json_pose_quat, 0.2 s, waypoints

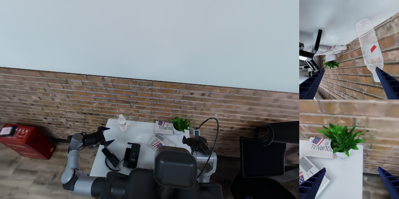R 445 -232 229, 82 9 -56, 12 -99 2, 103. L 425 403 160, 56 -61 -56, 81 56 20, 102. Camera -109 65 1265, 65 4 -76, 10 -100 3
{"right": {"position": [0.445, -0.232, 0.229], "rotation": [0.021, -0.882, -0.058, -0.467], "gripper": 0.103}, "left": {"position": [0.425, 0.403, 0.160], "rotation": [0.451, 0.450, 0.759, -0.136], "gripper": 0.102}}

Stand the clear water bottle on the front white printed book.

{"left": {"position": [0.447, 0.394, 0.165], "rotation": [0.501, 0.357, 0.778, -0.125], "gripper": 0.103}}
